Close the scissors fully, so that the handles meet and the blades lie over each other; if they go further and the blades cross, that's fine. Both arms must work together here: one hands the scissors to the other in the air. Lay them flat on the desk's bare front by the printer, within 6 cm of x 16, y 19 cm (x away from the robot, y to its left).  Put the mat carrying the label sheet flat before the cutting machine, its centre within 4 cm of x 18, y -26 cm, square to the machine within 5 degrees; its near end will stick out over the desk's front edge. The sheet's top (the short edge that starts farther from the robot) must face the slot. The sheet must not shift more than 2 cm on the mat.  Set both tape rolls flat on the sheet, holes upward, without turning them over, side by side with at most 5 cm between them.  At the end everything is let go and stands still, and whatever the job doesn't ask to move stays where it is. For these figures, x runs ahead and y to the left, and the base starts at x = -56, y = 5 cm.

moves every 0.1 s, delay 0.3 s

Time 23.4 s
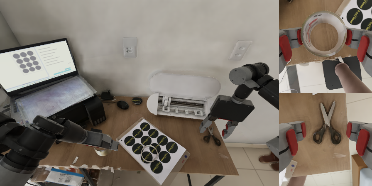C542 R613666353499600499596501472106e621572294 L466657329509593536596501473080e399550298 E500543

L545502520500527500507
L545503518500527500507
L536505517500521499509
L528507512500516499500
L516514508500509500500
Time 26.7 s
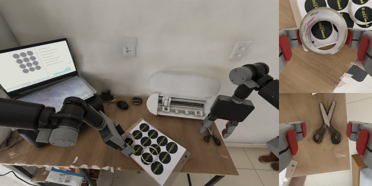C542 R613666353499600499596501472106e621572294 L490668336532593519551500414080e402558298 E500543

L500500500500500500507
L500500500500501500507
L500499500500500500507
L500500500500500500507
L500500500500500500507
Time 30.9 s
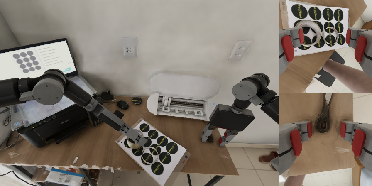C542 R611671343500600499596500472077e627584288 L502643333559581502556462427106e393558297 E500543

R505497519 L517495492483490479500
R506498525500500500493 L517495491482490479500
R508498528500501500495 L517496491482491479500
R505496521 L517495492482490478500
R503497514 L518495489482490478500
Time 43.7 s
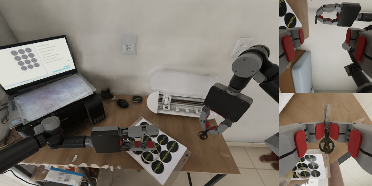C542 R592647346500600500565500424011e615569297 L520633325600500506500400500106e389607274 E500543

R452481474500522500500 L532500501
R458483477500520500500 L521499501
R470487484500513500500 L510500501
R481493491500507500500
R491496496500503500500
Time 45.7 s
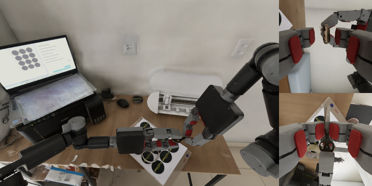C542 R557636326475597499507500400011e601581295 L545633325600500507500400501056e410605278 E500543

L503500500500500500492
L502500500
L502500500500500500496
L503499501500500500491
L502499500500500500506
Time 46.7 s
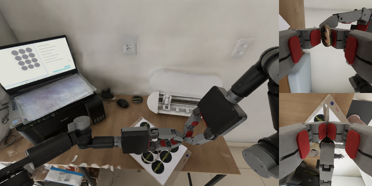C542 R557636327469595498506500400011e604584294 L550633325600501507501400501012e415603278 E500543

R500498500500500500540
R500498500500500500540 L493500501
R500498500500500500540 L486500501
R505493500500500500536 L471501501
R509487499500500500520 L458501501501500501500
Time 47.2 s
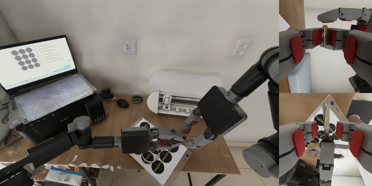C542 R557636327469595499507501400060e604584294 L550633325600500507500400501011e413604278 E500543

R511487500498503501505 L447504502505498504500
R511488501496506502500 L440505502508497507500
R509494500491511503500 L438507502511496510500
R507500500488516505500 L438507501513495512500
R508504500483522507500 L437506501514495512500
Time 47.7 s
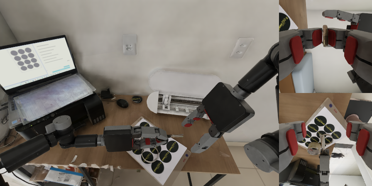C542 R560631326468595497504499400105e606581295 L529632326600503508503400496012e393606275 E500543

R510504500479527508500 L438507501514495512500
R511504499477529509500 L437508503513494512500
R511504500477529509500 L439506501514495512500
R512504500477529509500 L439506501514495513500
R511504500477530509500 L439506502513495512500
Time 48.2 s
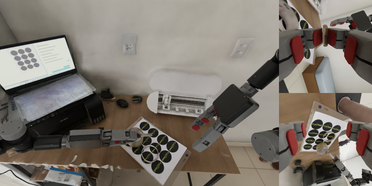C542 R565632326454587485468468411105e612578294 L496635327596520520525407473012e360598264 E500543

R511505498477530509500 L438506501513495512500
R511505498478528509500 L439506502513494512500
R504506490481524514500 L446506500512495511500
R498509481483521518500 L451506500511496510500
R489515465488515524500 L467504500507497506500
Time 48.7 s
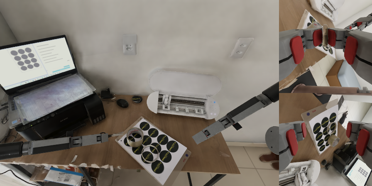C542 R571634326430569484440430462105e621581289 L463639328587533536548426454012e343585246 E500543

R481518451493512529500 L480504499503498503500
R479523451495510527500 L490503500
R479524456497508525500 L498500500
R479533466498509516500
R481544474497509508500
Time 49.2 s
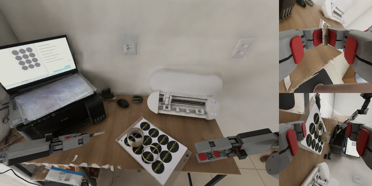C542 R567640312406535496465406496106e624602273 L445641329580537547559440446012e338577233 E500543

R482546483499509503500
R485545489499508498500
R489532493499505498500
R493519496499503499500
R497509498
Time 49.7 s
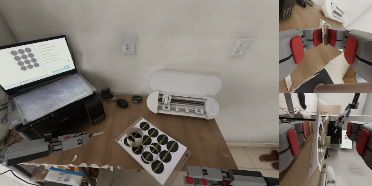C542 R556662296401511513489401501106e620616253 L444641329580538547560440446012e338577233 E500543

hold
hold
hold
hold
R494499501500500501492
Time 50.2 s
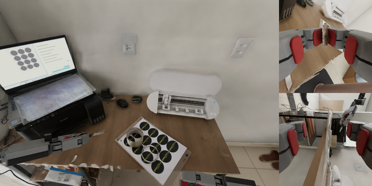C542 R553669295402512518488401502106e618618250 L444641329580538547560440446012e338577233 E500543

R489499502500500502492
R482499503500500503481
R477499504501500504480
R475499504501500505484
R475499503500500504480
R478498501500500504484e497498508
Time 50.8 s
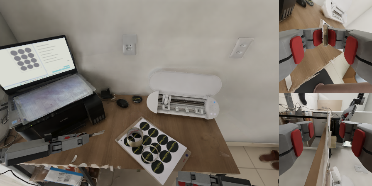C542 R549670296402510518490400502071e617618250 L444641329580538547560440446012e338577233 E500543

R483499503501500503485
R490499502500499501483
R494500501500500501483
R495500501500500501496
R495499501500500500491
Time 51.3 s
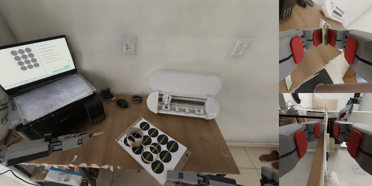C542 R536669298402502518498400500029e616616257 L444641329580538547560440446012e338577233 E500543

R496500500500500500494
R496500500
R497500500500500500506
hold
hold
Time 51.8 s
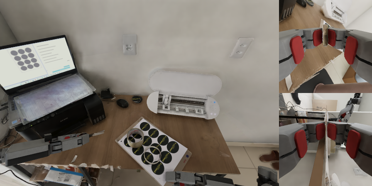C542 R534670298402502518498400500008e616616257 L444641329580538547560440446012e338577233 E500543

hold
hold
hold
hold
hold
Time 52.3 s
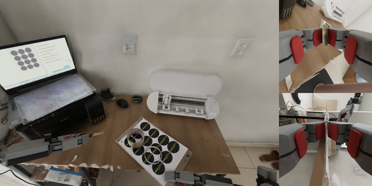C542 R533670298402502518498400500008e615616257 L444641329580538547560440446012e338577233 E500543

R501499500500503500500
R502499499500506500500
R502500496500511499500
R504502493499516499500
R505503490499517500500
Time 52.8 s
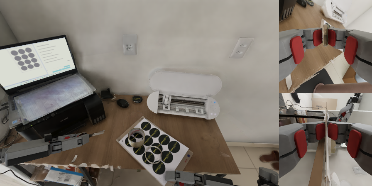C542 R533669298402502520498400500007e613617255 L444641329580538547560440446012e338577233 E500543

R506503489499517500500
R506503491498517499500
R506504493498517499500
R506504496498517500500 L500506500
R507504499498517500500 L500512500
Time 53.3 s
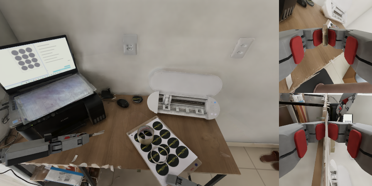C542 R535669296410501543498400499007e592623235 L444641329580538547560440446012e338577233 E500543

R507503501498517499500 L500524500
R507503502497517499500 L500534500
R507503502498516500500 L500531500
R507504501498516500500 L501525500
R507504500497516500500 L501519500
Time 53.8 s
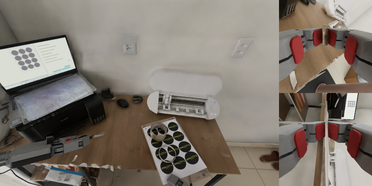C542 R537668297428500569498400499007e577619224 L443646330580538547560441446012e339581233 E500543

R507503499498516500500 L501515500
R506503498498513500500 L500513500
R504503497498508500500 L500511500
R502503495498503500500 L500506500
R501503494e497499504
